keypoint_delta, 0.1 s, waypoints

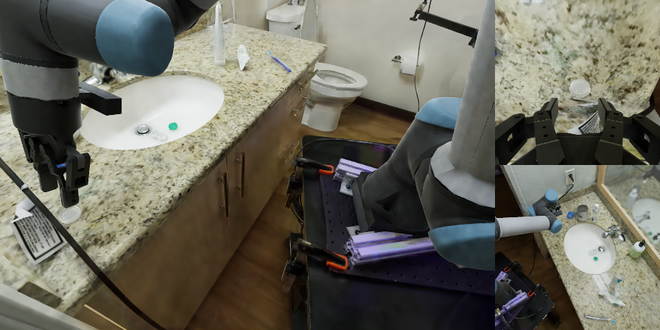R -291 313 238, -19 92 -33, 86 0 -51, 49. Camera 372, 3 72 69, 100 -4 0

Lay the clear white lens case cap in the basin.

R497526491498500505506500499
